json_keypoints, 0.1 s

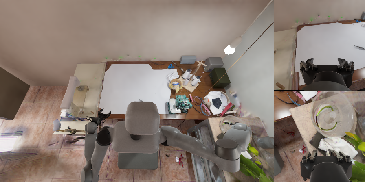R 15 -778 307, -4 -29 -96, -36 -89 28, 40. L 298 326 201, 79 -24 -57, -27 -96 2, 89. Camera -121 -28 1427, 47 3 -88, 2 -100 -2
{"right": {"points": [20.7, -743.1, 422.3, 26.3, -750.8, 298.9, 4.7, -804.6, 316.1]}, "left": {"points": [203.6, 354.3, 268.4, 283.5, 273.3, 201.7, 313.3, 378.5, 199.4]}}

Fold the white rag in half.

{"right": {"points": [20.0, -743.3, 420.1, 25.5, -751.0, 296.8, 3.9, -804.3, 313.8]}}
